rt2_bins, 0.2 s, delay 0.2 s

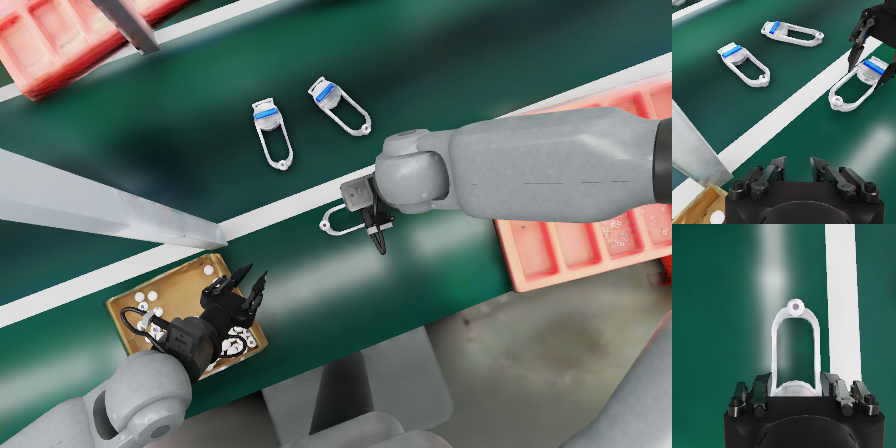R 370 -180 46, 1 18 -98, 100 0 1, 55. L 330 37 109, 42 -46 -79, -71 -70 3, 30. Camera 280 -111 871, 10 -2 -99, -35 -94 -2

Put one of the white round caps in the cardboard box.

0 128 129 123 129 128 128 216 131 100 114 133 132 115 173
